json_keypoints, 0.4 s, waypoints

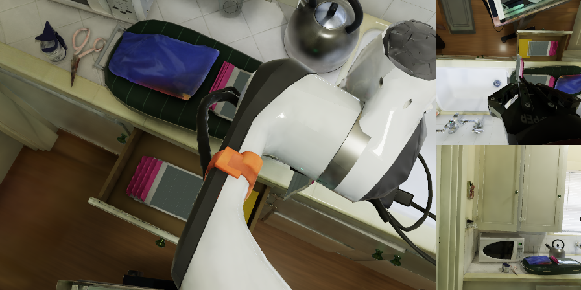R 373 -243 328, -2 0 -100, 29 96 -1, 3. Camera 171 -82 997, 28 3 -96, 12 -99 0
{"arm": {"points": [376.0, -242.7, 448.3, 370.1, -254.0, 328.4, 376.8, -231.6, 328.3]}}

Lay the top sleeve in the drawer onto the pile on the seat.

{"arm": {"points": [441.8, -297.1, 446.8, 440.0, -306.4, 326.7, 445.5, -287.2, 326.8]}}
